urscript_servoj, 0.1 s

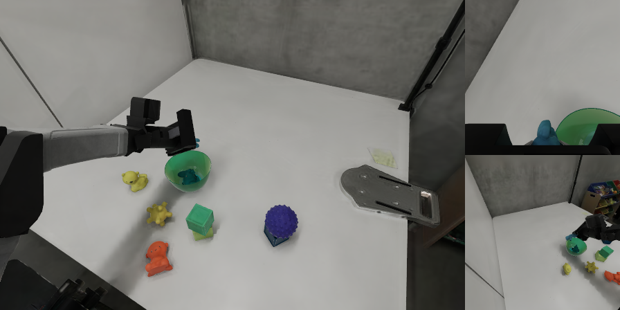R joints 11 144 108 -1 27 66, 643 83 162, 78 -31 -55, -63 -50 -60, 30. Camera 224 -302 668, 61 33 -72, 45 -89 -3
servoj([0.1930, 2.5141, 1.8763, -0.0220, 0.4717, 1.1489])
rq_move(152)

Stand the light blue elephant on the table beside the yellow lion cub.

servoj([0.2794, 2.4408, 1.7117, 0.2373, 0.5739, 0.9699])
rq_move(187)
